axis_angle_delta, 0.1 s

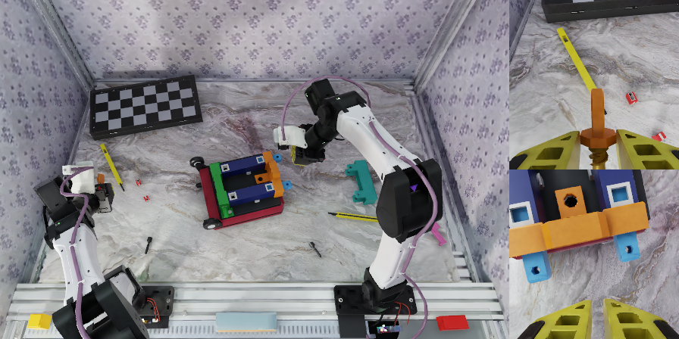R 338 -112 149, 4 41 -91, 100 5 7, 7. L 261 402 122, 78 5 -63, 9 -100 4, 21. Camera -170 -2 953, 50 0 -86, 0 -100 0

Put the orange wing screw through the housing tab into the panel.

right position: 0.4 -1.6 8.0; rotation: 0.27 -0.93 -0.24 14.6; gripper: 2.3
left position: 2.9 -7.9 3.3; rotation: -0.12 -0.13 -0.98 25.8; gripper: 0.8
